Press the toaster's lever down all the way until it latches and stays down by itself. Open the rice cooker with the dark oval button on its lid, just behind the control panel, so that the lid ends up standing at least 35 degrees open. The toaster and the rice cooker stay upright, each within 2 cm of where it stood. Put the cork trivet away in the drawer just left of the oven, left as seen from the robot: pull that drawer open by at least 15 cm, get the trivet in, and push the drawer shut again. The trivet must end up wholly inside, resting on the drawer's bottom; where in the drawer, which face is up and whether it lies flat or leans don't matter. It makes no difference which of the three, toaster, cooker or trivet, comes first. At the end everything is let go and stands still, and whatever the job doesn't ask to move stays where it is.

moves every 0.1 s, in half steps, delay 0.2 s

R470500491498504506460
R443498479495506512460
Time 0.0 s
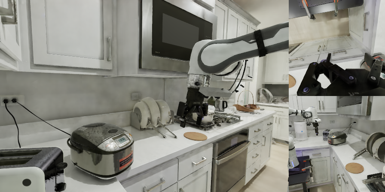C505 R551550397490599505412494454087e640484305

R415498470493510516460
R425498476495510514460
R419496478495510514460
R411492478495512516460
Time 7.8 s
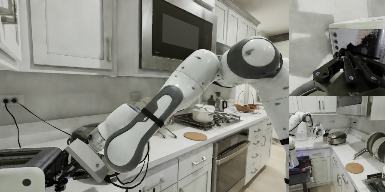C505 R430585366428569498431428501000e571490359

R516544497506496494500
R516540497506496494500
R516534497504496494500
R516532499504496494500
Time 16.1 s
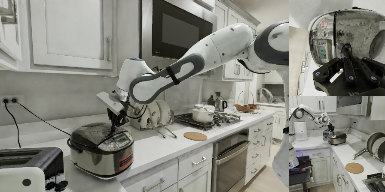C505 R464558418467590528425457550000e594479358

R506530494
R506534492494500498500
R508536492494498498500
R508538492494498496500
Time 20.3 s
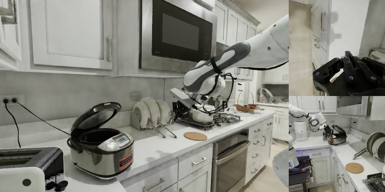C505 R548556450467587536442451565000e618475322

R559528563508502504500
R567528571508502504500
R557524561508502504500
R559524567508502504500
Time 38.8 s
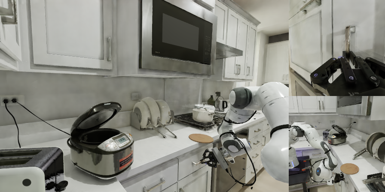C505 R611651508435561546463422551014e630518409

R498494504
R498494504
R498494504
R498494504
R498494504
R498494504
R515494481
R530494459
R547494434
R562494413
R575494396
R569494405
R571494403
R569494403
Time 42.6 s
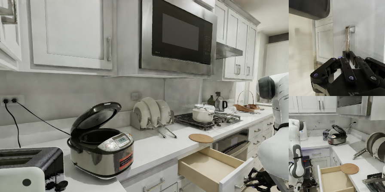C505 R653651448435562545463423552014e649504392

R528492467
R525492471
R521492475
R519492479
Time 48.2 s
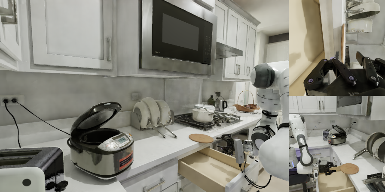C505 R631606497442517580492401515050e637494388

R489516552502500494500
R496512538502502494500
R498510534
R499508530
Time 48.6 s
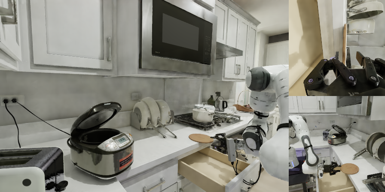C505 R626608504442517579491402515050e636497392

R499506528
R499506526
R501506526
R501506526
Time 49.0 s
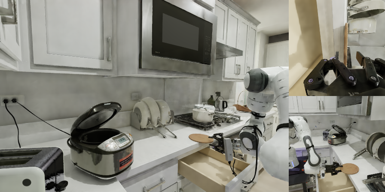C505 R624609508442517580492402515050e635499394

R501506524
R503506520
R505504516
R509504512
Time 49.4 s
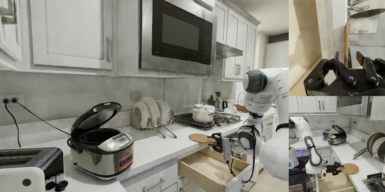C505 R622609510442517580491402515050e635500395

R511502511
R512502509
R510500506
R508500504
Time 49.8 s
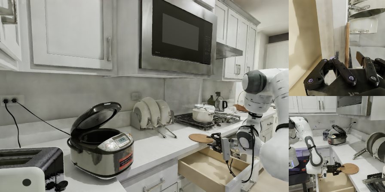C505 R622610511442517580491402515050e634500395

R504502502
hold
hold
hold
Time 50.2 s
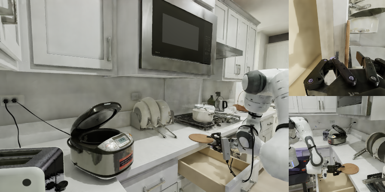C505 R623610512443518580490402515050e635500395

hold
hold
hold
R502498498500500500460
R502498498500500500460
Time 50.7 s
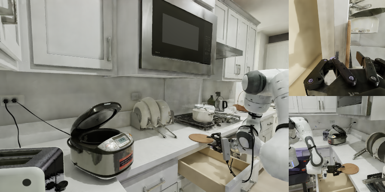C505 R623610512443518580489402514050e635500396

R502498498500500500460
R502498498500498500462
R500498498500498500472
R500498498500498502482
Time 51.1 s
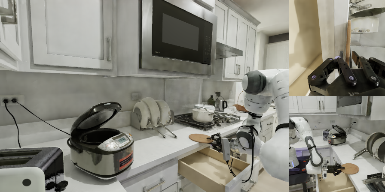C505 R623610512443518580489402514023e635500396

R498500498500498500489
R496504494500498500489
R496504494498498502490
R496504494
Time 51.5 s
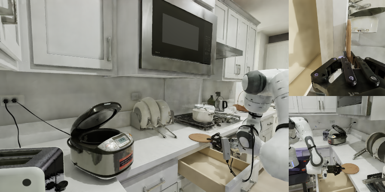C505 R623609513443517580489402514011e635500396

R496504494
R496504494
R496504494
R496504494
R496504494
R496504496
R498504496
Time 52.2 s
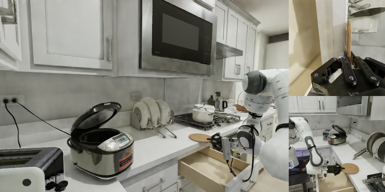C505 R623609512443517580490401514011e635500396

R505478486
R513452475
R522438451498500496490
R531428431496502496490
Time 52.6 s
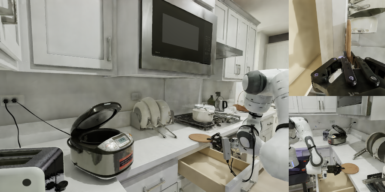C505 R623609512442517579490402514011e635500395

R534428426494504494490
R534438416492504494492
R533448410490506492492
R531454409488506491492
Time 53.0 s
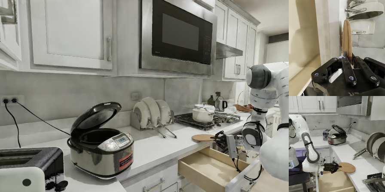C505 R627603504441521578487402516008e634494388

R526458425490506492492
R523460433492504494492
R521464443494504494492
R520466451494504494492
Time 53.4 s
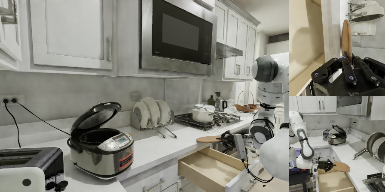C505 R631600491442527577484404522008e633487379

R518466461496506494492
R516468469496506496492
R513470475498506496492
R513468481
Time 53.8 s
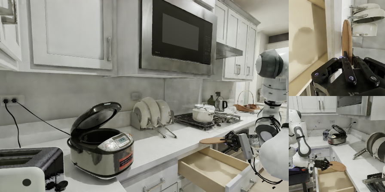C505 R633599483443531576481405525008e632483373

R515466485500504498492
R515466489
R515464489500506496492
R512464495502506496492
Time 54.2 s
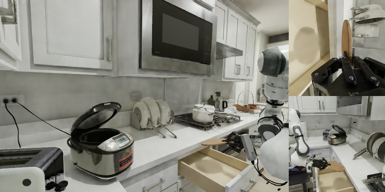C505 R634599479443534575480406527008e631482370

R510464499502506498492
R508466502
R510468506
R510470506
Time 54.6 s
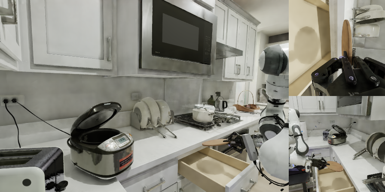C505 R635599477444535575479406528008e631481368

R510470508
R508472508
R506478506
R502488502
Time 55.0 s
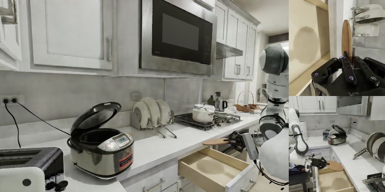C505 R635597477444535575479406528008e630480367

hold
hold
R500506502
R500504504
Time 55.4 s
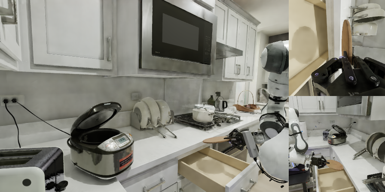C505 R636594478445534576480406528008e630479365

R500504506
R500504504
R500504504
R500504504
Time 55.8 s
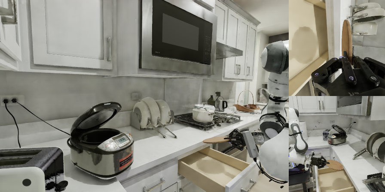C505 R636595478446534577480406528008e630479365

R492534506492498494492
R484564507485498487492
R480572507481498485492
R471580521483498485492
R468582534483498485492
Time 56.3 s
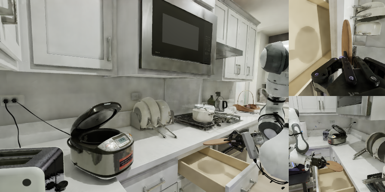C505 R635599477447539575478408532008e629480367

R466588542485498485492
R474568537489498489492
R472564547492498492492
R469562557494498494492
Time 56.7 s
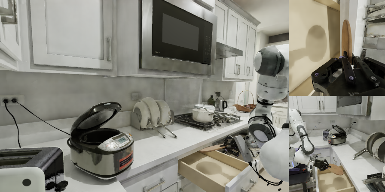C505 R630610479449549571472413540008e628482373

R465564566496498494492
R471554557
R469556561
R467558564
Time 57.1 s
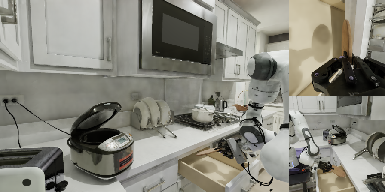C505 R624617485450552569471415543008e628486380

R462562570498500494492
R471552559
R471552555
R478546549
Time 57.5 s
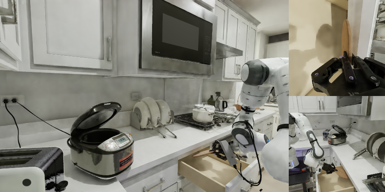C505 R619624492450553569470415544008e626492388

R482542547
R486540541
R488536537
R495526528
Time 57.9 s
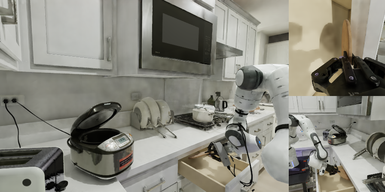C505 R614629498451554568470416544008e625496394

R497524524
R497522522
R497522522
R495524522
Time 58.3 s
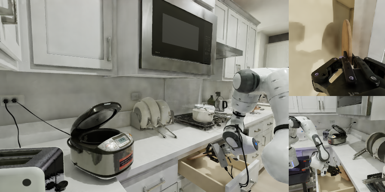C505 R613633500451554568470416544008e625499397

R495524522
R495522520
R499518516
R501514514
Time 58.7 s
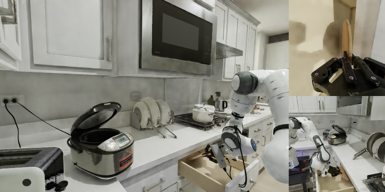C505 R612634502451554569470416544008e624501398

R501510512
R503508510
R501506510
R501506510
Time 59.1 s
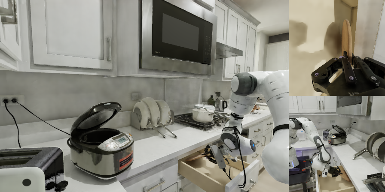C505 R611636503451554568470416544008e624502400

R502506508
R502506506
R502504502
R502504500
R502504498
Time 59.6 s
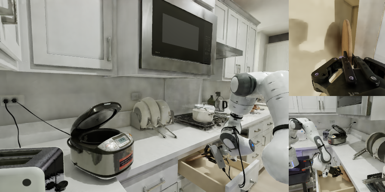C505 R611636504451554569468416544008e624503400

R502504498
R502504498
R502504498
R502504498
R502502498
R502502498
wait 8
R500502498498500500540
R500502498498500500540
R500500498498500500540
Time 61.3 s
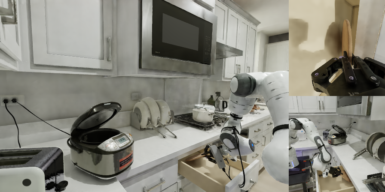C505 R612637504451554569468416544009e624503400

R494492502500498502540
R492488506502498502540
R494486506502498502540
R494488504502498502533
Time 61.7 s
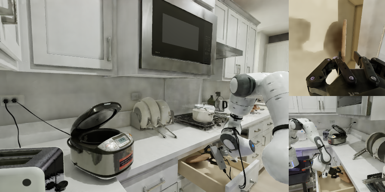C505 R612638503452555568467417545041e624504401

R496490502500500502524
R496492498500500502515
R496492498500500502506
R496494498
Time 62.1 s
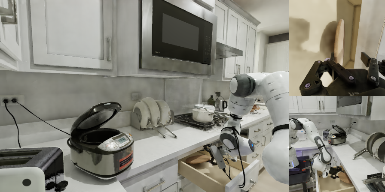C505 R612638504452555568467417544076e624504401

R496494498
R496496496
R498498496
R498498494
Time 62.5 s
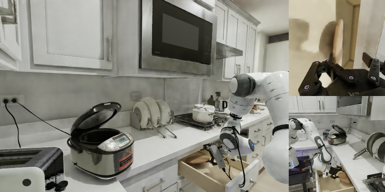C505 R612637504452555568468416544079e624504401

R500500494
R500500494
R500504496
R502510496
R502516496498500498500
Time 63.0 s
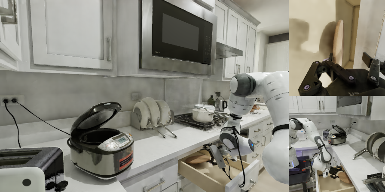C505 R611637504451555568468416545079e624503401

R504520496
R513524489494500494500
R519526483490500492500
R523526479489500489500
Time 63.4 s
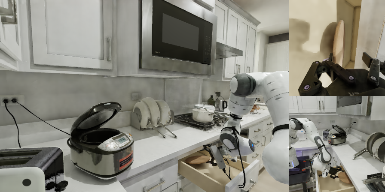C505 R611638503451555568468417545079e624503400

R521520485490500492500
R521516487492500492500
R521514487492502494500
R521514485490502492500
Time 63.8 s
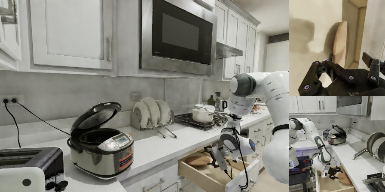C505 R613640500452559565465420548079e624503400

R521512483490502492500
R521510483490502492500
R517508487492502492500
R514508491494502494500
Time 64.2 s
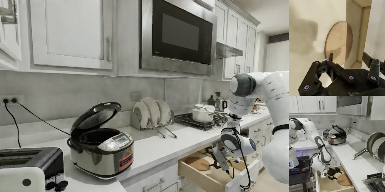C505 R615642498454563563463422551079e624503400

R510506493496500494500
R508506494
R508506496
R508506498
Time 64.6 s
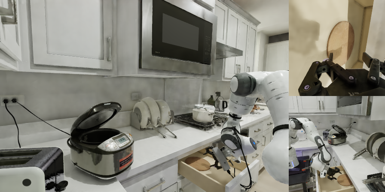C505 R616642497455564562463423552079e624503400

R506504498
R504502500
hold
hold
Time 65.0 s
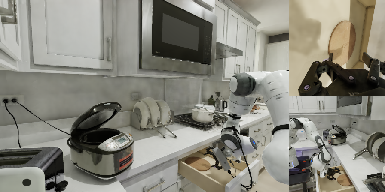C505 R616643497456565561461424553079e623503400

hold
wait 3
R513470481498498502500
R526438461498496504500
R545406438498494508500
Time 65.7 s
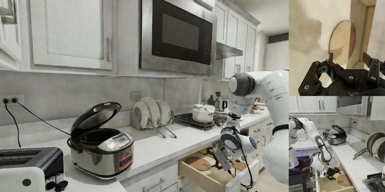C505 R617643496456566561461425553079e623502399

R556380419498492510500
R569378403499488516500
R573384394499486518500
R569408397499486520500
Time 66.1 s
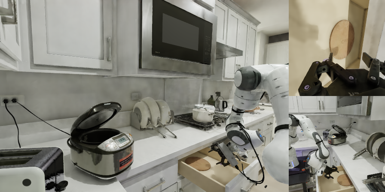C505 R624632490454568557459427554079e625495392

R563432407499486520500
R554448419499486520500
R531468441499488516500
R531472445499490514500
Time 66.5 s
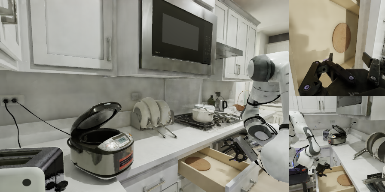C505 R637620478448566553460426553079e629486380

R535474444499488514500
R543470436499488514500
R537472448501492514500
R539474444501494512500
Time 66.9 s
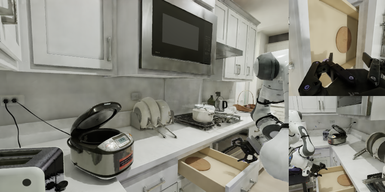C505 R645616468441565548460425553079e633485376

R539480440501494510500
R542482430501494510500
R531482441503496510500
R533484438506496508500
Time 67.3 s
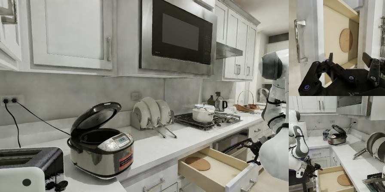C505 R652615461439564546461425553079e635484373

R533488434506496506500
R538492424508496506500
R527490439508496506500
R525508443508496506500
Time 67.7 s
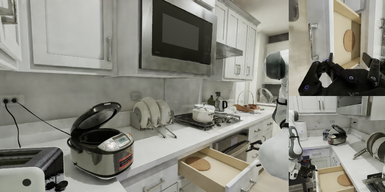C505 R661614451437564545462425554079e638484371

R523528445508496504500
R525546443508494504500
R518540457508494504500
R511558473506494506500
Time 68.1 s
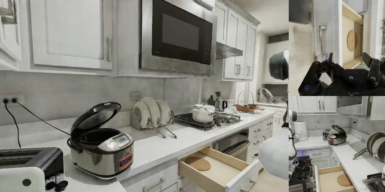C505 R666616442438564545462425554079e640484370

R505572488506496506500
R500588498508496506500
R504574508508496504500
R505582514510498504500
